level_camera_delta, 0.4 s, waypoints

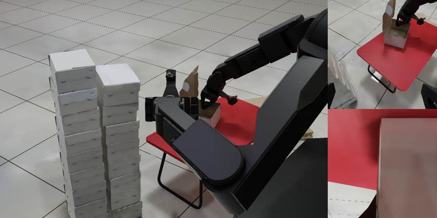R 153 827 1485, -34 93 12, -38 -2 -92, 1. L 18 592 1048, 7 50 86, 100 -3 -7, 99. Camera 871, -1 49 87, 100 1 0

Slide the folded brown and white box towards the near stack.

R481502521501500500499 L432469482501486502501
